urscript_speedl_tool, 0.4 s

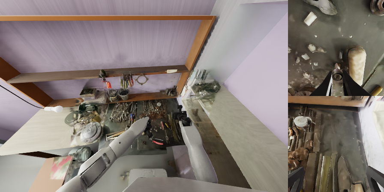R 344 725 446, 8 61 79, 99 -14 1, 89. L 24 859 322, 1 100 1, -92 1 -39, 15. Base. Camera 924, 0 73 69, 100 0 0

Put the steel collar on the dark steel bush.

speedl(in_tool([0.000, 0.000, 0.000, 0.00, 0.00, 0.00]), a=5) # right
rq_move(2) # right
speedl(in_tool([0.115, 0.082, -0.022, 0.00, 0.01, -0.14]), a=5) # left
rq_move(226) # left
set_base([0.000, 0.000, 0.000])
